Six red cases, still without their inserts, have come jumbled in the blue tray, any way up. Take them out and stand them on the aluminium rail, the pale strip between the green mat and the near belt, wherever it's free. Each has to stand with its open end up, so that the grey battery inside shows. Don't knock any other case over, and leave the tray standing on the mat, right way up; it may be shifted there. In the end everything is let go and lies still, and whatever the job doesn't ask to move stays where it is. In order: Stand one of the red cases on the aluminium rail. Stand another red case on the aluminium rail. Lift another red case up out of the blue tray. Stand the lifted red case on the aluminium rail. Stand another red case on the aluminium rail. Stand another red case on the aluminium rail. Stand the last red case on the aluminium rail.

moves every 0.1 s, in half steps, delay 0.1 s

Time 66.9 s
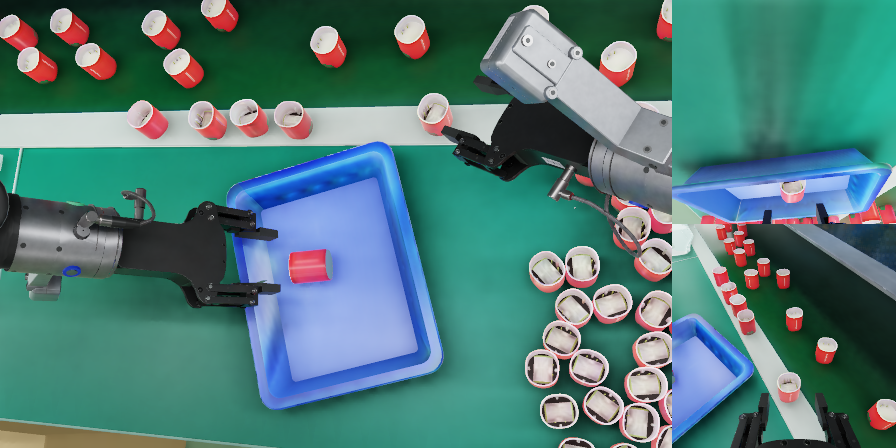C569 R487657315429550549557500582044e570589220 L441665285565576503494501600043e335572261

L528540499500502502500
L534548500
L530538499
L518524498
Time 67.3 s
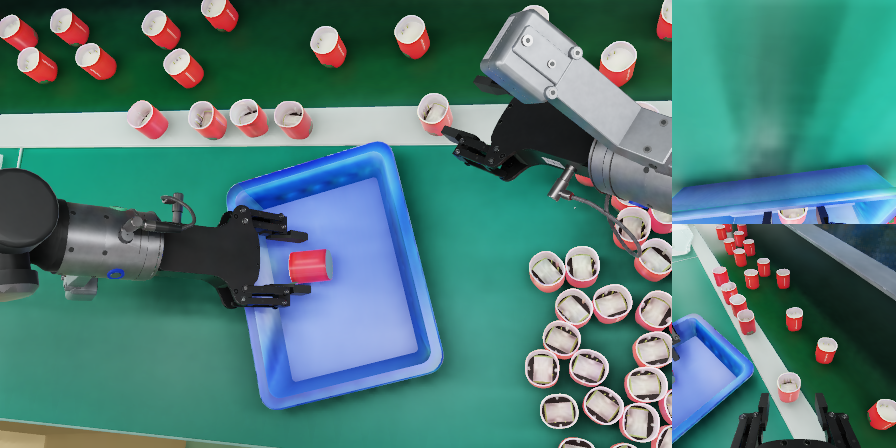C569 R487657315429550549557500582044e570589220 L446672286564577503495500600043e340576267

L508510499500500500473
L504502500500500500473
L502500502500500498482
L500500502500500498488
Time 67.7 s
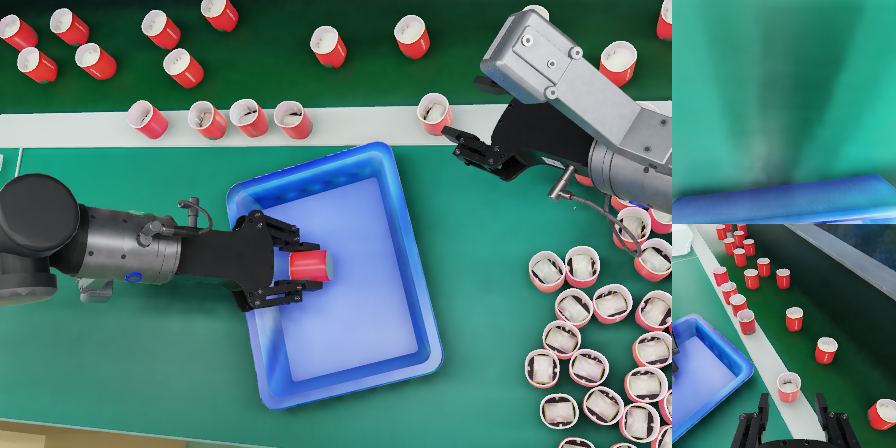C569 R487657315429550549557500582044e570589220 L448674285564577503495500600029e342577269

L500500500500500500488
L500500500500500500488
L500476500
L500452500
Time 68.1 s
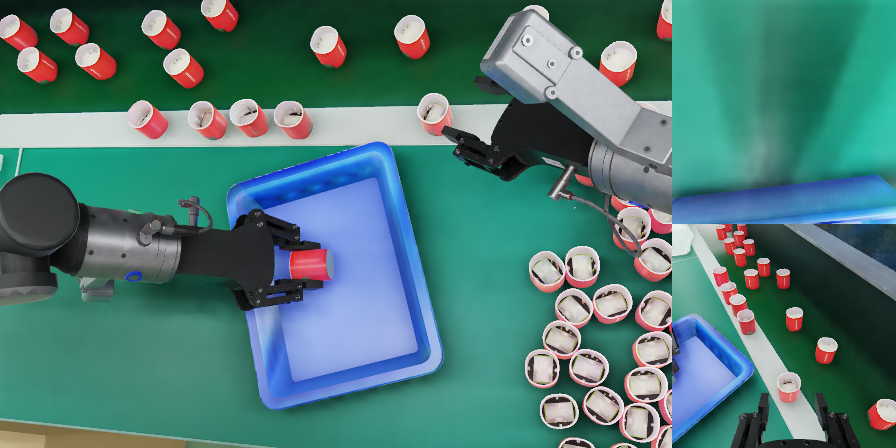C569 R487657315429550549557500582044e570589220 L448674285564577503495500600029e342577268

L502432504
L502426504
L502452504
L502480504
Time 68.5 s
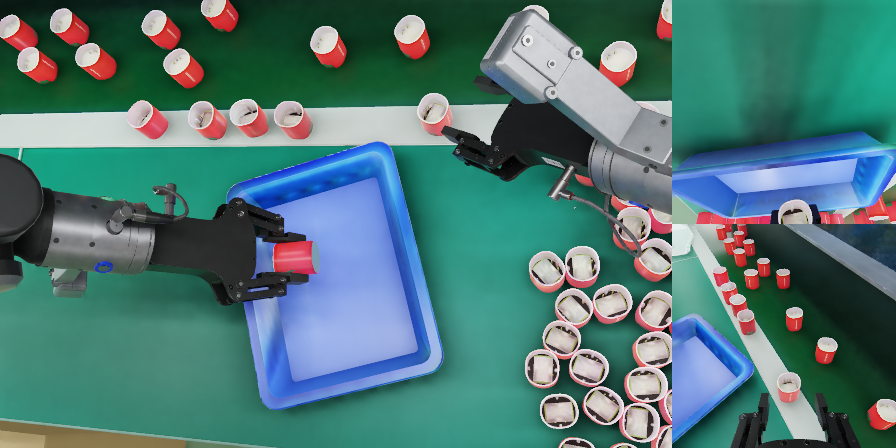C569 R487657315429550549557500582044e570589220 L448663285564576503495501600029e339572266

hold
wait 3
L498488502498496500490
L498478502496494500490
L474480521482480498490
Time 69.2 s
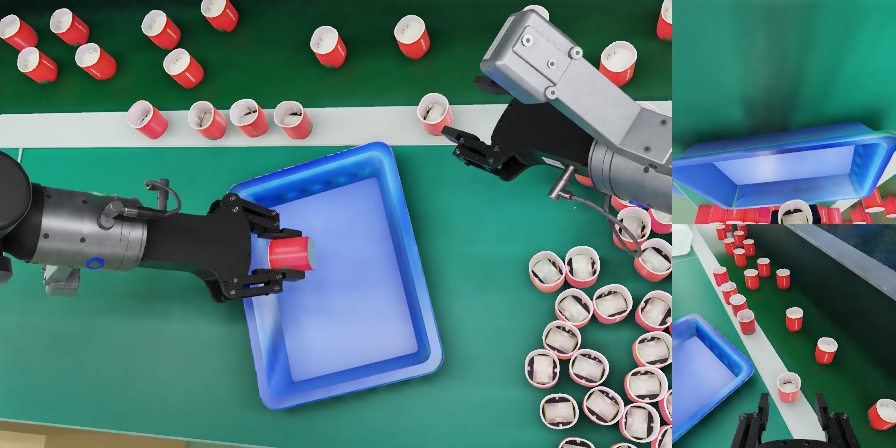C569 R487657315429550549557500582044e570589220 L448660285564577503493502600029e338571264

L452490538469464496490
L432500558455446495490
L430502556445438494490
L430506556443434497490
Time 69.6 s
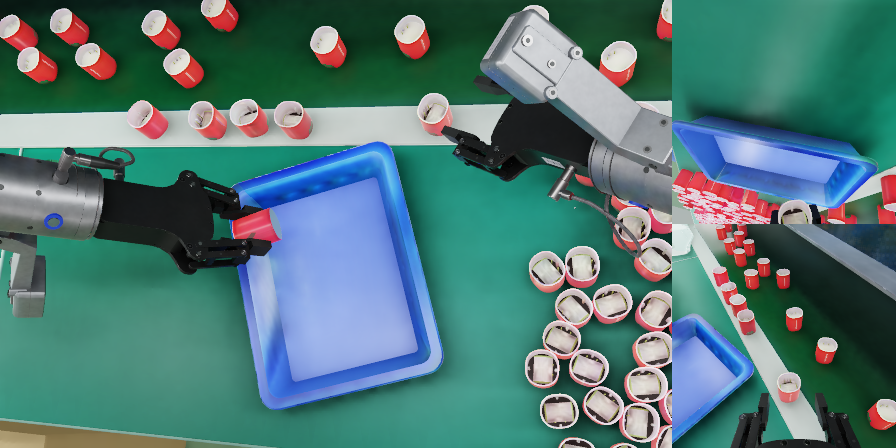C569 R487657315429550549557500582044e570589220 L439658292567575501466530589029e333571259

L435506550441436497490
L439508547439438497490
L441508547439436497490
L441510545439438499490
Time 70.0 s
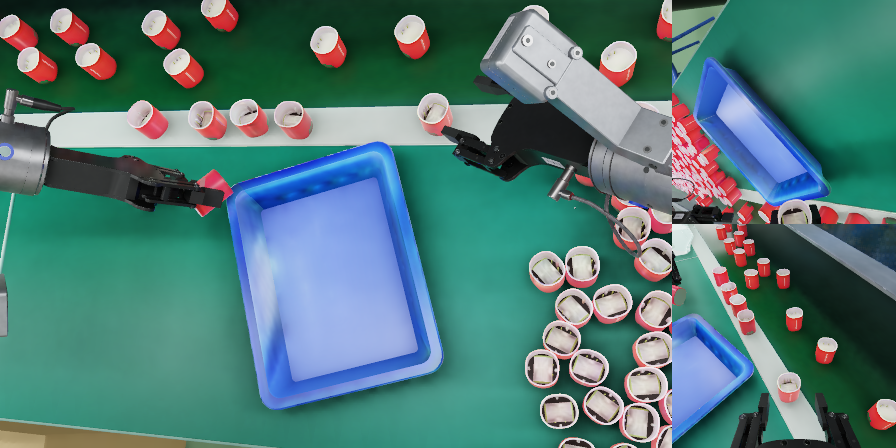C569 R487657315429550549557500582044e570589220 L427657301570572499436563543029e331571255

L440512541439438499490
L440514541437438499490e500510498
L440516537436440499490e502510504
L440516541436442499490
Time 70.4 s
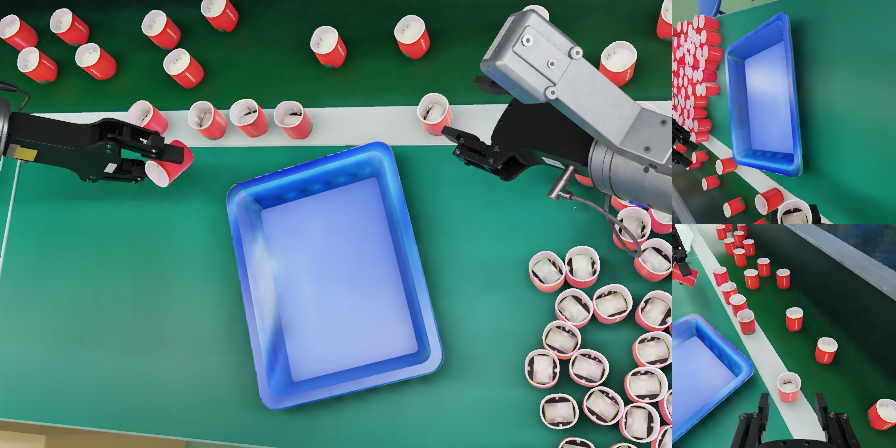C569 R487657315429550549557500582044e570589220 L416658309572569498432570479029e331572255

L440516541436444501490
L436518542436444501490
L437518544436444501490
L429524547434444504490
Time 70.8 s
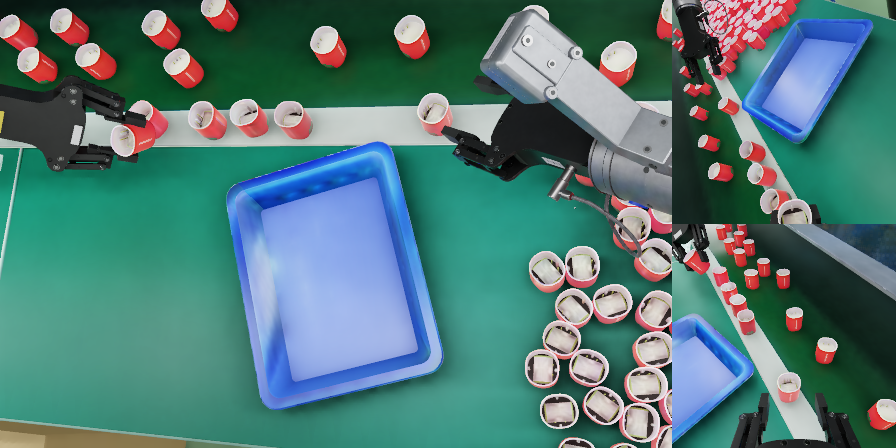C569 R487657315429550549557500582044e570589220 L405660317575566496455547424029e333572258

L427524549434446504490
L438530539446458504490
L451538530460470505490
L473546513476482503490e520538518
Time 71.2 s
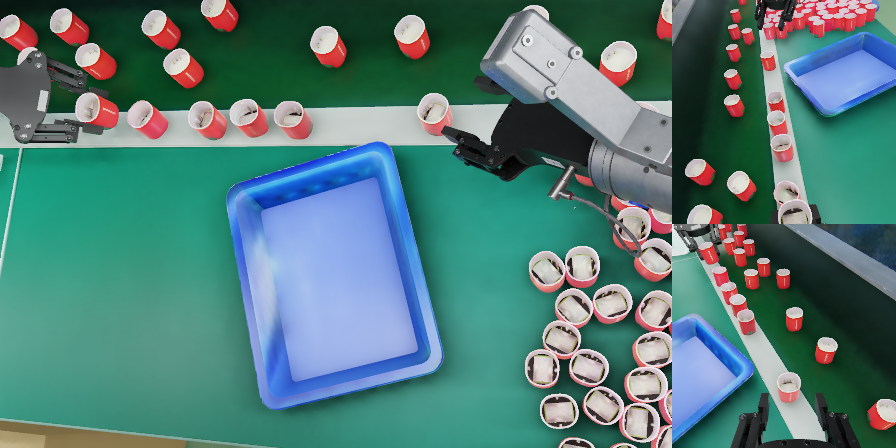C569 R487657315429550549557500582044e570589220 L393663326577564495485509402029e337575264

L488552503486490502490e518538512
L497544494492496501490
L500534496
L500518498500500500516
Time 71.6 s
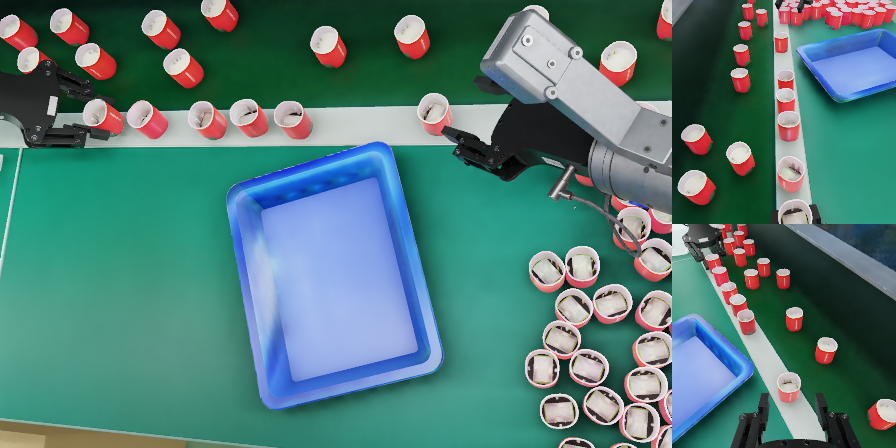C569 R487657315429550549557500582044e570589220 L391671327576564494492500400029e341581267

L500510498500500500516
L500504498498500500513
hold
hold
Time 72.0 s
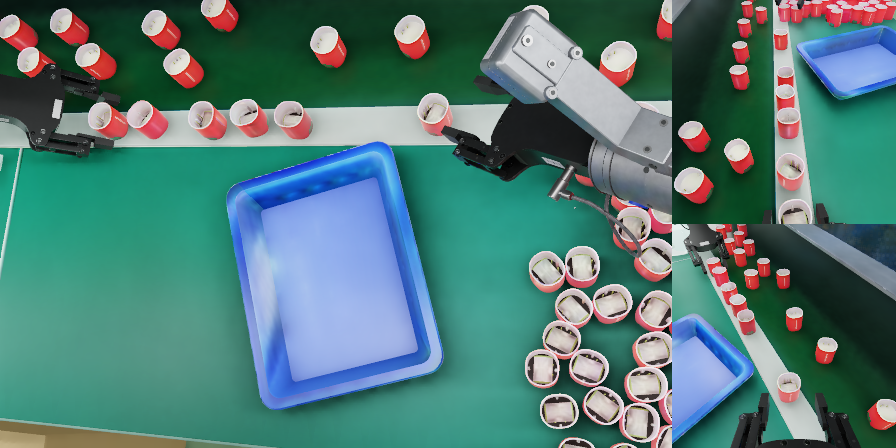C569 R487657315429550549557500582044e570589220 L391673327577564494492500400043e342582267

L498504498
hold
hold
hold
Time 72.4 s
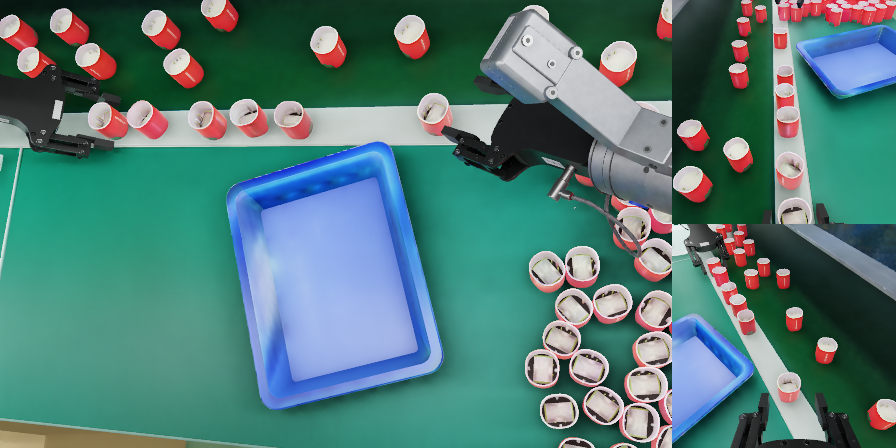C569 R487657315429550549557500582044e570589220 L391673327576564494492500400044e341581267

hold
L494476501
L486452502
L468430502
L457424497
L453442497
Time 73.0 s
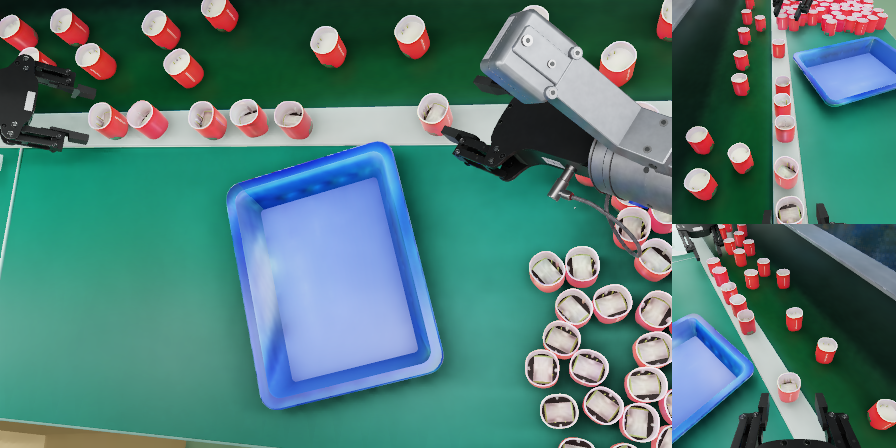C569 R487657315429550549557500582044e570589220 L387664326576564493492499400044e338577264

L455460495
L473482497
L488492503
L500496502
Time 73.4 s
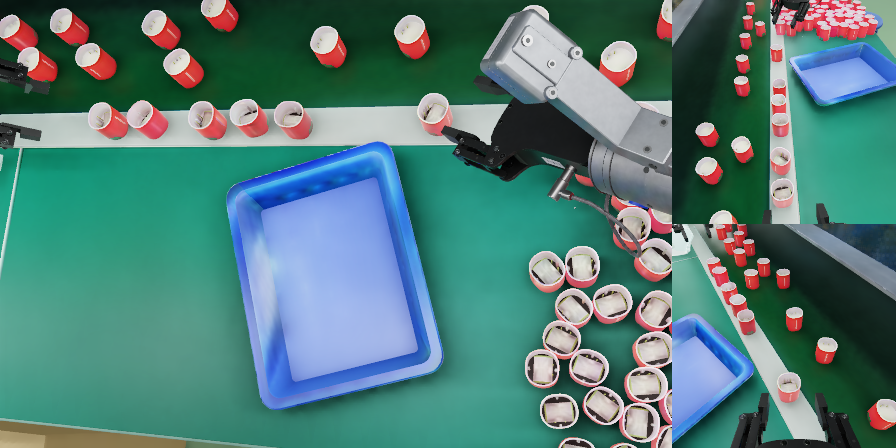C569 R487657315429550549557500582044e570589220 L380657325576564493492499400044e335574261

hold
hold
hold
hold
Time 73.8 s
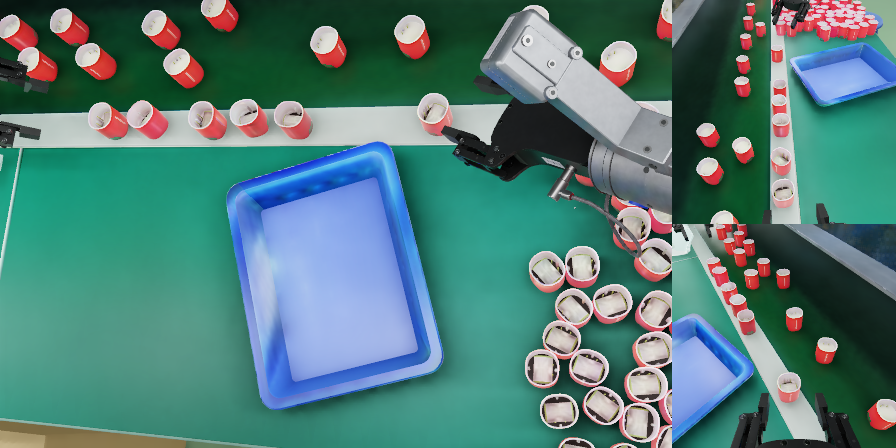C569 R487657315429550549557500582044e570589220 L380657325576564493492499400044e335574261

hold
hold
hold
hold
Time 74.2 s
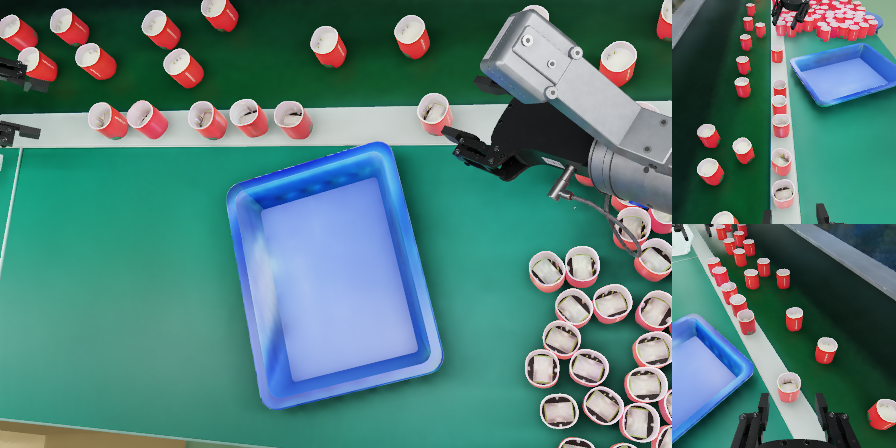C569 R487657315429550549557500582044e570589220 L380657325576564493492499400044e335574261

hold
hold
hold
hold
